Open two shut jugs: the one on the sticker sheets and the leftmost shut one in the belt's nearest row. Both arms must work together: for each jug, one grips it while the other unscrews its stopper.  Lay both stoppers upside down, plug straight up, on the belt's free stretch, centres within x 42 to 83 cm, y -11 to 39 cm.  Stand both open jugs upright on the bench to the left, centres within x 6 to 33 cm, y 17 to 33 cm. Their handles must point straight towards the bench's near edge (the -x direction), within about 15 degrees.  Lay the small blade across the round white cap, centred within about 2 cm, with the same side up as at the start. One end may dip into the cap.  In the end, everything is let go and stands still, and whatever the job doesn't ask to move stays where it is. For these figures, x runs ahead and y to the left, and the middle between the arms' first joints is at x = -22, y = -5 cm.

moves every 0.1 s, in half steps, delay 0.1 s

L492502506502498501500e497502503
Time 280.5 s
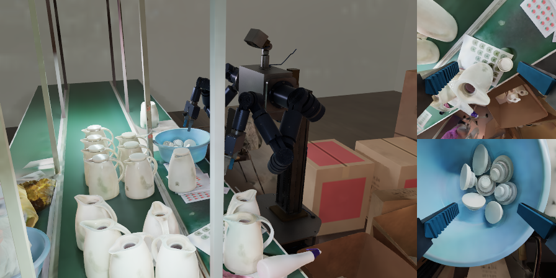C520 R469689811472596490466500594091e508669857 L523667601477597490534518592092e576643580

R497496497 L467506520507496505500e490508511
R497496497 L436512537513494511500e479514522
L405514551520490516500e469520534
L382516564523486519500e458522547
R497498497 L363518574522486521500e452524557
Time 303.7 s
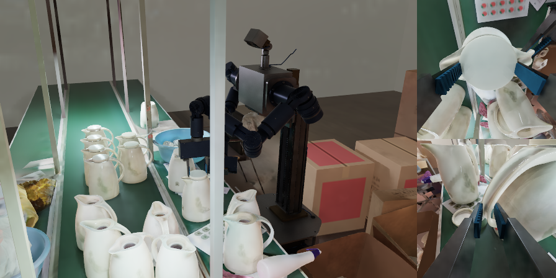C520 R516700631489541409401500512018e525651770 L491681624500600500594499534077e548633600

L500498500500410500490e499502502
L500496500500410500490
L502498501500410500490
L500498500500410500490
L499498502500410500490e498502506
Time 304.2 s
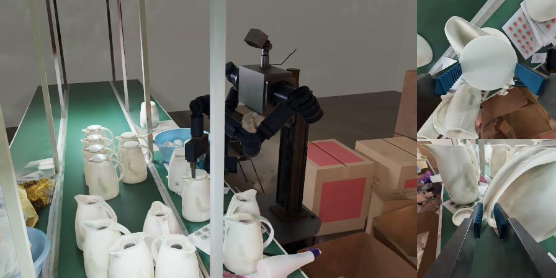C520 R516700631489541409401501512017e525651770 L491680624500600500531500595077e548635604

L500488500500452500490e499486491
L501476498500494500490
L500472500
L500472500
L500472500
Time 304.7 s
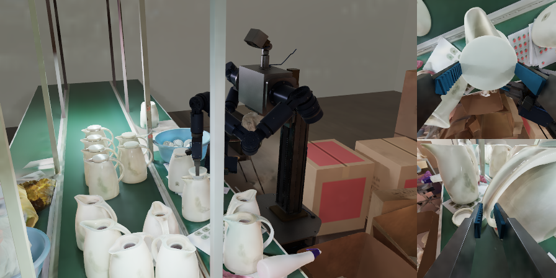C520 R516700631489541409401500512017e525651770 L491676624501600500501500600077e547633604

L500472500e496468486
L500472500e498466482
L500472500
L499476502
L500488500
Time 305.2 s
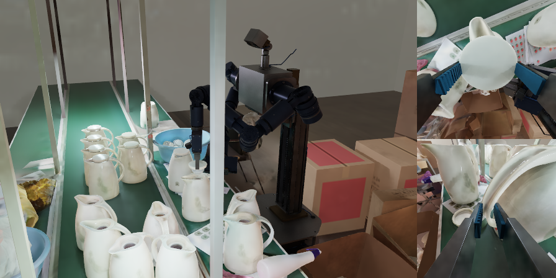C520 R516700631489541409401500512017e525651770 L491669624501600500501500600077e545627602

hold
hold
hold
R500500500500500500519
R500500500500500500519
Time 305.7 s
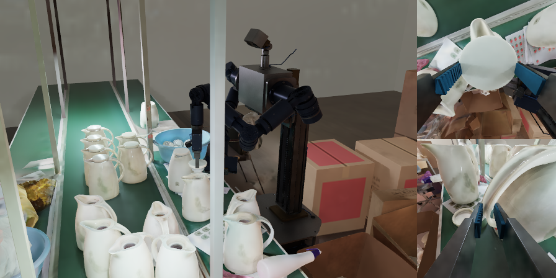C520 R516700631489541409401500512023e525651770 L491668624500600500501500600077e545626602

R500502500500500500506
hold
hold
hold
R503494510
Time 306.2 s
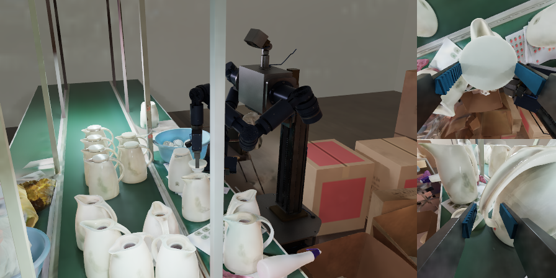C520 R515700632489541409401500512035e524650770 L491668624500600500501500600077e545626602

R505490521
R499494527
R500494519
R505492517500500500524
R510488519500500500524
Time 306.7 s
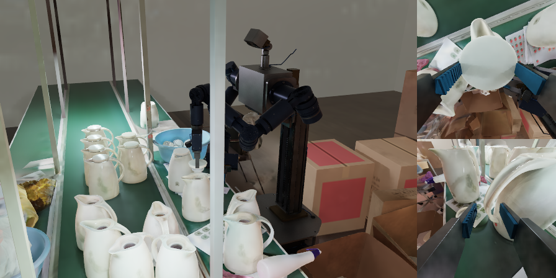C520 R518697636489541409401501512044e513648773 L491668624500600500501500600077e545626602

R510486519500502500507
R508486518
R507488515
R508490513
R508490513e493510513
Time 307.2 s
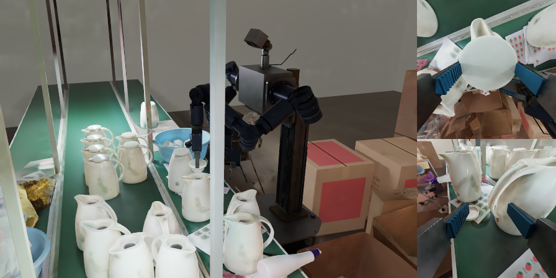C520 R521694641489541409401501513060e507647776 L491668624500600500501500600077e545626602

R506492508e498514512
R504484506499500497532
R504474506498500499532
R502472505500500500514
R504472506
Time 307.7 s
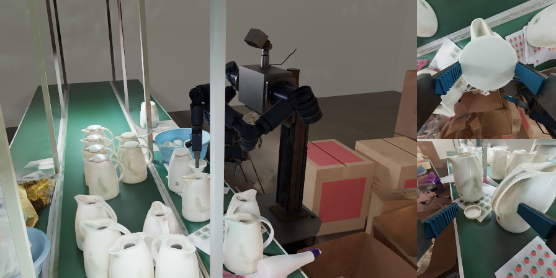C520 R523691644489541410401500512092e505647778 L491668624500600500501500600077e545626602

R504470506e495504507
R503478503e503516510
R500490500
R498496499
hold
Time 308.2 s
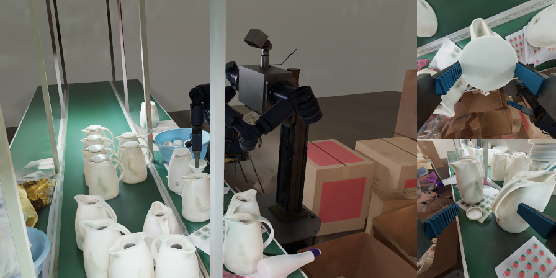C520 R524686645489542410401500512092e503646779 L491668624500600500501500600077e545626602

hold
R501496498
R501496498
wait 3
L489496532e486494522
L469482606503500499490e457480574
L461466656e443466611
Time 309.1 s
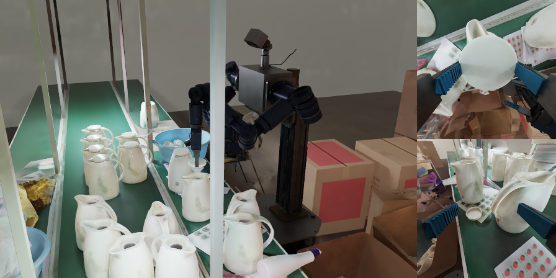C520 R523686645489541410401500512092e503646779 L489667630501600501500499600077e543625606

L474468627499502502490e459468592
L491484554e484486539
L499498510
hold
hold
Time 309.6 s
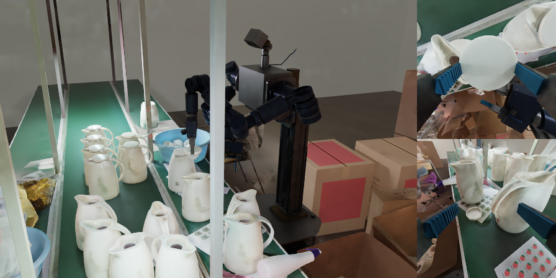C520 R523686645489541410401500512092e502647780 L485662650501600501501499600077e535620621

hold
R483494511496504499500e492506512
R442476537489516496500e469514540
R399450568479528494500e445516570
R381422589469532493500e437514588
R394412588469528493500e446510585
R431436562479518494500e468506559
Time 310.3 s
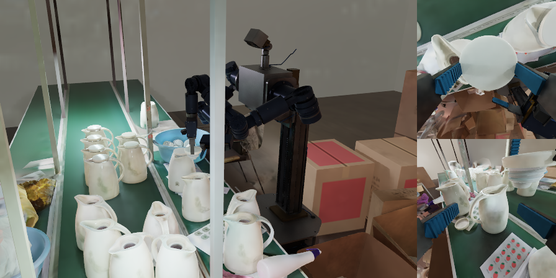C520 R504673660473525407405511531092e493650793 L485662650501600501501499600077e535620621

R472476526490508499500e487502525
R494498504
hold
hold
hold
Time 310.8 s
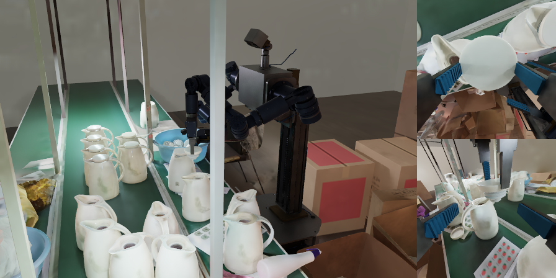C520 R497667665467518407408515536092e490650799 L485662650501600501501499600077e535620621

R492494499499500504500e497498503
R478484496492500512500e494496504
R468476495484500520500e493496508
R470478496485496524500e492496510
R477484498489494524500e492496510
R487492500494496517500e495498507
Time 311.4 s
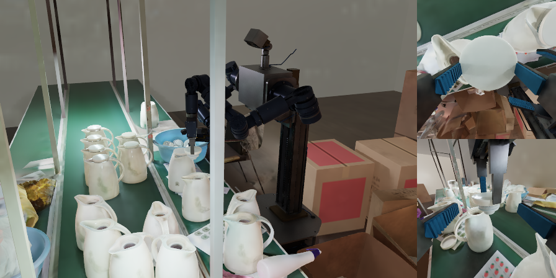C520 R491662664467504406406505533092e488649801 L485662650501600501501499600077e535620621

R496498501498498506500e499500502
hold
hold
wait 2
R498500489
R494500476
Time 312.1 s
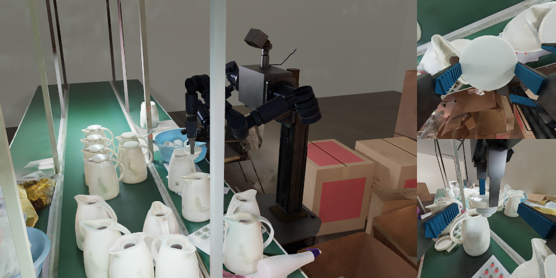C520 R489662664468501405405501532092e488649801 L485662650501600501501499600077e535620621

R492500474
R494500475e520516486
R495498477500502500500e523520489
R498502482
R499500485
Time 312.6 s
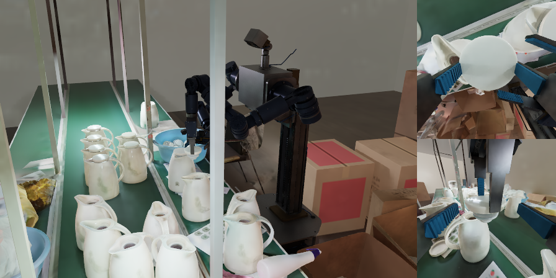C520 R487662658468501405405500532092e491651797 L485662650501600501501499600077e535620621

R496498486
R496500486
R496500486e513510492
R498500489e515514495
R500500489
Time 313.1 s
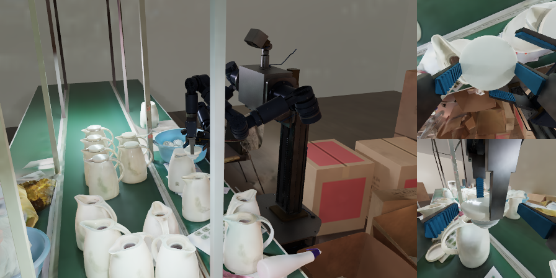C520 R486662654467501405405500533092e493651794 L485662650501600501501499600077e535620621

R497500490
R497500490
R499500491
R500498494
R500500494e511510500
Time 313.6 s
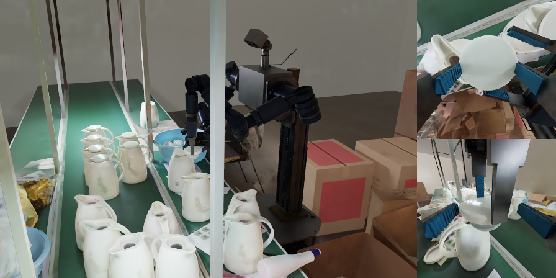C520 R485662652467501405405500533092e495651793 L485662650501600501501499600077e535620621

R498500495e511512498
R498500495
R499500496
R499498496
R499500496
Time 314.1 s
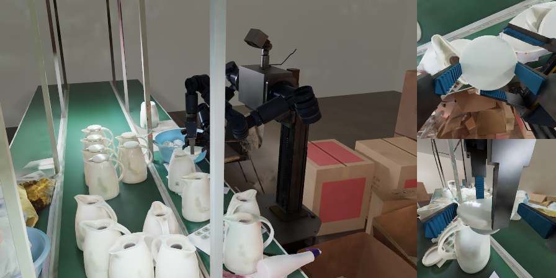C520 R485662650467501405405500533092e496652792 L485662650501600501501499600077e535620621

R499500496
R499500496
R499500496
R499500496
R499500496e510508497
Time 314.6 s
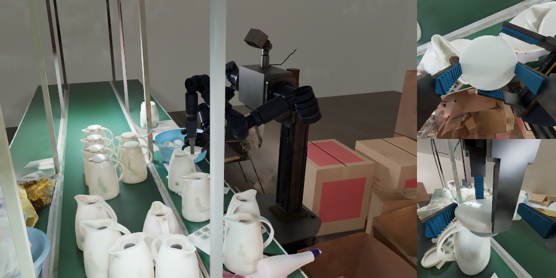C520 R484662649467501406406501533092e497652791 L485662650501600501501499600077e535620621

R499500496e511510498
R499500496
R501500498500500500460
R500500500500500500460
R500498500500500500460
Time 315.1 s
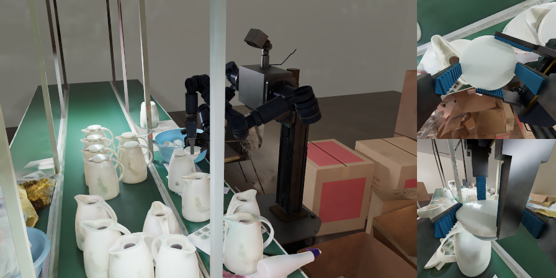C520 R485662648468501405405500532077e498653790 L485662650501600501501499600077e535620621

R500498500500500500460
R498500499500500500460
hold
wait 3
L500500500500500500516
L500500500500500500516
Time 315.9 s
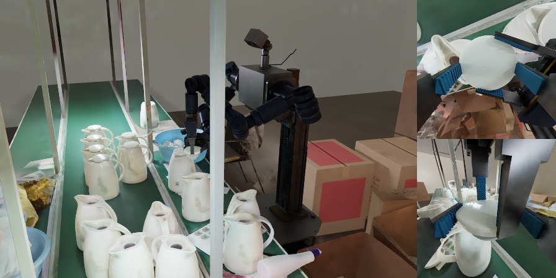C520 R485662648468501405405500532077e498653790 L485662650501600501501499600079e535620621

L500500500500500500510
hold
hold
hold
L500488500499500502487
L502476501499500504487
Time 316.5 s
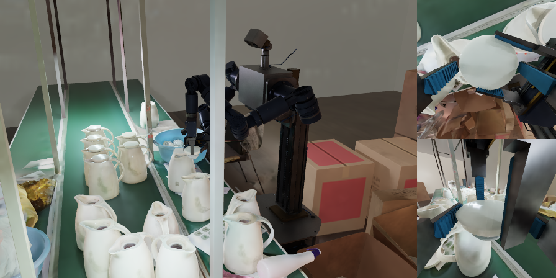C520 R485662648468501405405500532077e498653790 L485662650500600501501499600089e535620621

L502472501
L500472500501498504500
L500472500
L502472501501500504500
L502478501
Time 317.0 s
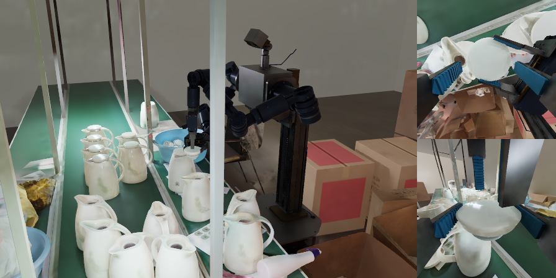C520 R485662648468501405405500532077e498653790 L485655650497600500500500600081e535618620

L504482499498498516500
L508478501497496533500
L510478501498496535500e521526454
L511480500499496533500e519518452
L510478497498496535500
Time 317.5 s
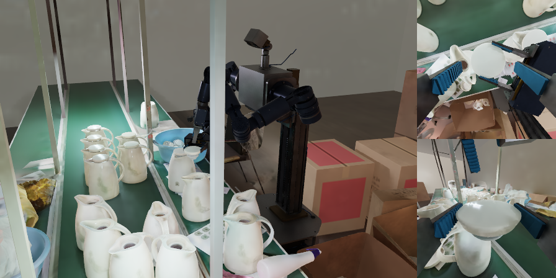C520 R485662648468501405405500532077e498653790 L487648650473596498497501600081e538621614

L511478500499496538500
L511478500498494535500
L511478500498494535500e514514478
L504488499500498519500e510506483
hold
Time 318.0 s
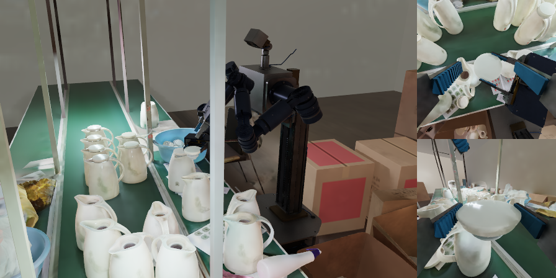C520 R485662648468501405405500532077e498653790 L489642650444583495491501600081e542627608

hold
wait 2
R500500500485500459490
R500500500471500415490
R500500500467500408490
R502502501468500406490
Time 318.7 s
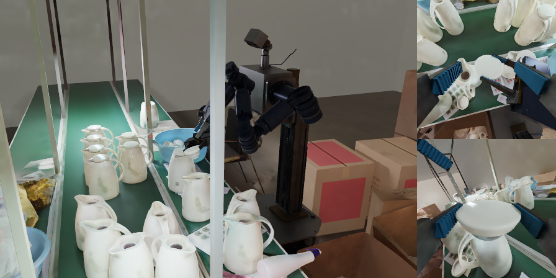C520 R484661648468500405415544529077e501656791 L489642650444582494491501600081e542627607

R502502501469500408490
R500500500469500408490
R503500499470500406490
R503502499470500406490
R502502501467500408490
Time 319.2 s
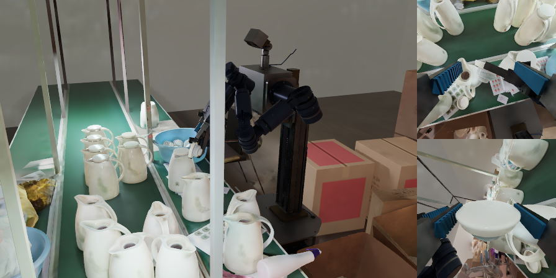C520 R484661648468501405488599505077e508662791 L489642650444582494491501600081e542627607

R502500501467500408490e513508500
R503500499469498408490e511506500
R500500500469498408490
R500500500469500408490
R501500498469500408490
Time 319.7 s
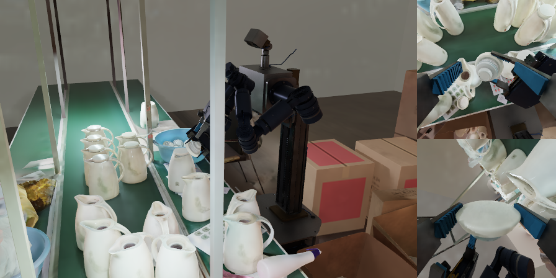C520 R484661648468500405571566476077e513665791 L489642650444582494491501600081e542627607

R502500501469500408490
R502500501469500408490
R501502498482500449490e500500500
R500502500498500493490e491496501
hold
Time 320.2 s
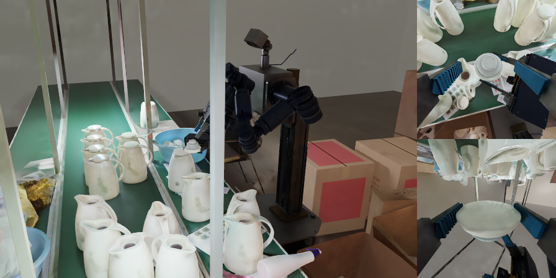C520 R484662648468500405595499468077e518667791 L489642650444582494491501600081e542627607

hold
hold
hold
L496512501
L493522502
L493522502
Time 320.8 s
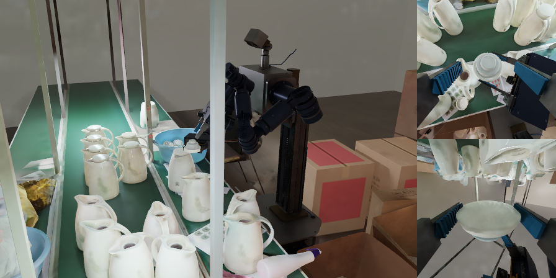C520 R484662648468500405595499468077e517667791 L488643650443582495492500600081e542628607

L491520501
L494518500
L494516500
L496512501
L496510501e504520508
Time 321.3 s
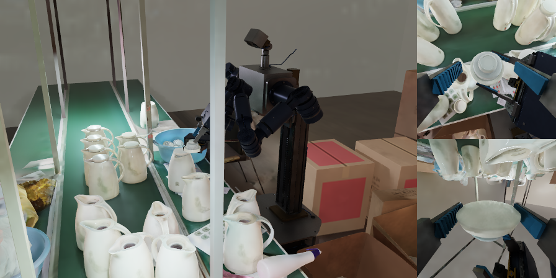C520 R484662648468500405595499468077e517667791 L487648651443582495492500600081e544632606

L494512500e505524510
L494512500
L496510499
L496508499
L496508501
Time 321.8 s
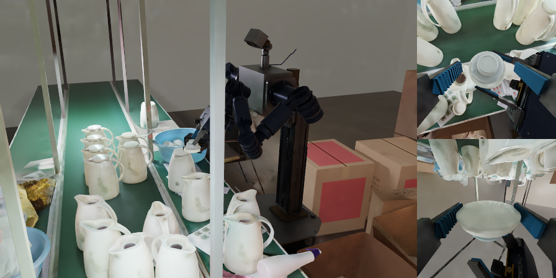C520 R484662648468500405595499468077e517667791 L485651651444582495492500600081e545635608

L496506501e503518510
L496506499e504520514
L497506501
L498506499
L498504499
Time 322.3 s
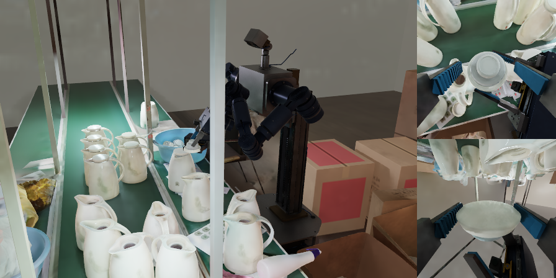C520 R484662648468500405595499468077e517667791 L484653650444582495492500600081e545638609

L496504499
L496504499e503516510
L498504499e504518512
L499504502
L497504501
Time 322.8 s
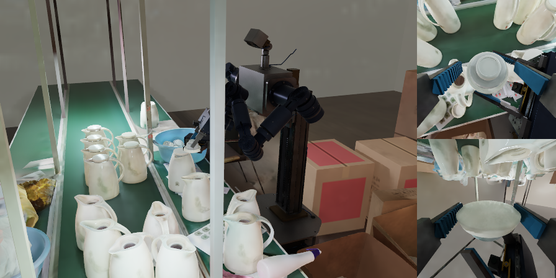C520 R484662648468500405595499468077e517667791 L483654650444582495492500600081e546640611

L498504499
L498504499
L498504499
L498504499e503514510
L498504499e504516512
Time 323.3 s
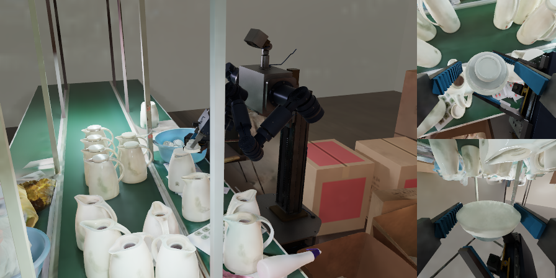C520 R484662648468500405595499468077e517667791 L483655650444582495492500600081e546641611

L499502502499500502460
L500500500499502502460
L501500498500500500460
L500500500500500500460
L500500500500500500460
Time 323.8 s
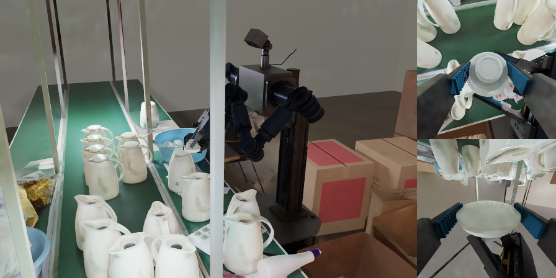C520 R484661648467500405595500467077e517667791 L483655650443582495492501600054e546642612

L500500500500500500460
hold
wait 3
R500500500500500500515
R501500498500500500515
R501500498500500500509
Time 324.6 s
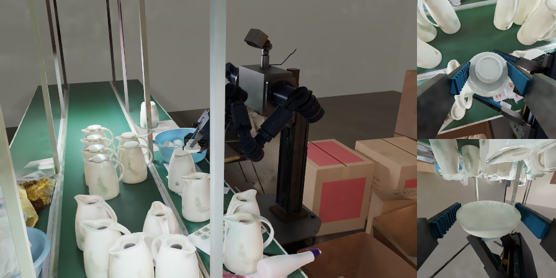C520 R484661648467500405595499467087e517667791 L483655650443582495492501600054e546642612

hold
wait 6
L500488500
L500476500
L500478500
L500478500
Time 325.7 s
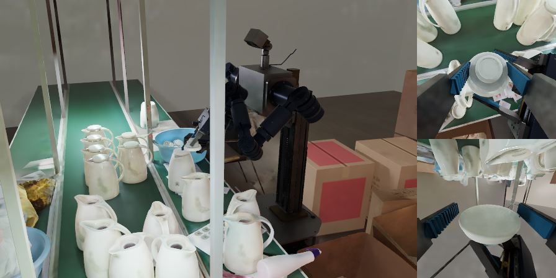C520 R484662648467500405594499467092e517667791 L483653650443582495492501600054e545641613

L500474500
L499472502
L499472502
L500472500
L500472500e491466488
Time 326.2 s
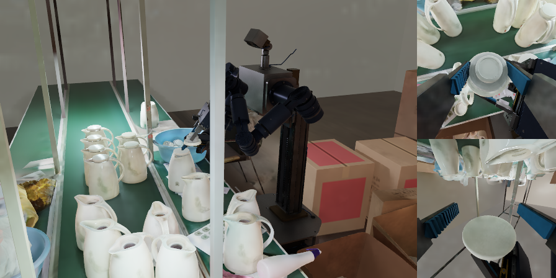C520 R484662648467500405594499467092e517667791 L483646650443582495492501600054e542636614

L498478499e493468483
L498488499
hold
hold
hold
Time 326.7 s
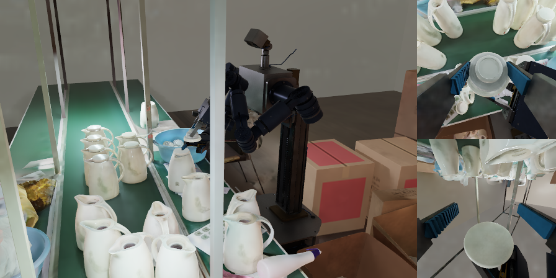C520 R484662648467500405594499467092e517667791 L483642650443582495492501600054e541631613

R501500504e496502505
R504498514501498504500e490506517
R508500524501494509500e480510531
R516504538500490511500e473512546
R527510550502488511500e468514561
R538518560504486512500e464512572
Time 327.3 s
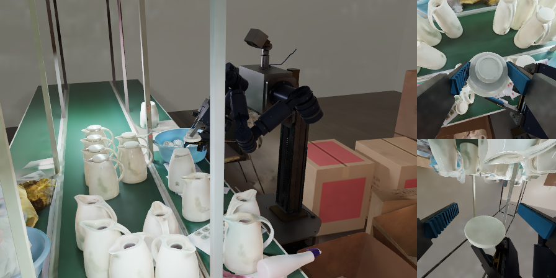C520 R487661655473498404596506473092e512668799 L483642650443582495492501600054e541631613

R554528570507484509500e461508580
R567538581508480507500e462504588
R574548590509478503500e466500596
R581552599513478505500e469494599
R588554606514478496500e474490597
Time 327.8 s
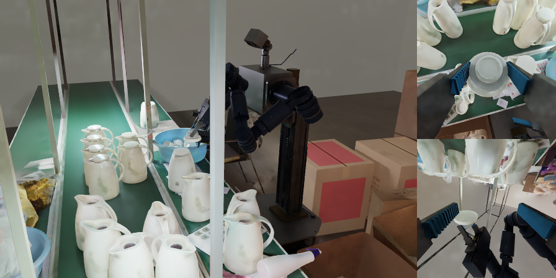C520 R506670676491504400599514492092e503670822 L483642650443582495492501600054e541631613

R588552610516480491500e480486597
R581544607516482491500e485482590
R576536602515484488500e489478583
R566526589513486488500e494478570
R552516574510490489500e496480558
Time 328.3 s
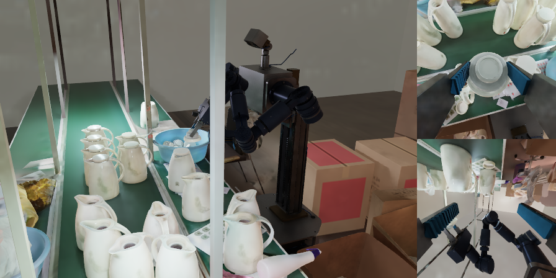C520 R529681703510517402599506511092e498666845 L483642650443582495492501600054e541631613

R536508555507494492500e500484542
R520506533505496493500e499490525
R507504511e501496509
hold
hold
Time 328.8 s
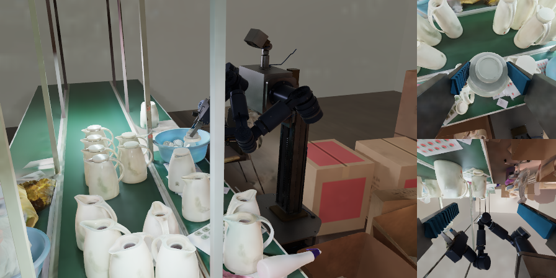C520 R535683713516521403599499516092e498663853 L483642650443582495492501600054e541631613

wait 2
L496504501e501502498
L480512497504498499490e503508497
L458522493509496499490e507514498
L438534489511492500490e510518497
L423544477511490500490e511522498
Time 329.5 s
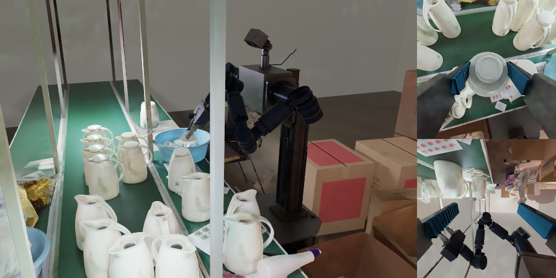C520 R535683713516521403599499516092e498663853 L476645650443582497490496599054e542633612

L410558461511490500490e514526496
L405574445510488501490e517530495
L407588427506488502490e519534494
L413604410504488501490e520534497
L424616397499488502490e523534495
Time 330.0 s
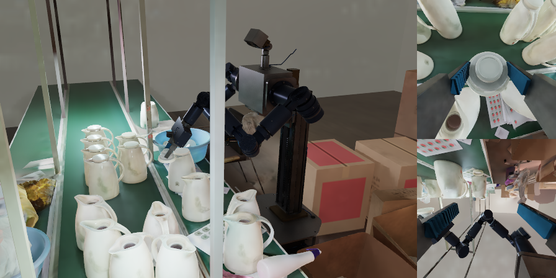C520 R535683713516521403599499516092e498663853 L451665635443582498480488597054e546641611

L443626386496488501490e523534495
L465630384494490500490e524532498
L483630388492492499490e524532498
L500624398491494497490e522526497
L512610413491498497490e520522499
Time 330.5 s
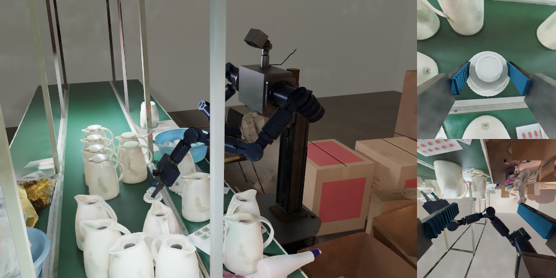C520 R535683713516521403599499516092e498663853 L440699605444582489471494596054e552649610

L517592429492500497490e518520498
L517568451494498498490e513514500
L515540471e506508500
L506514489e502502501
hold
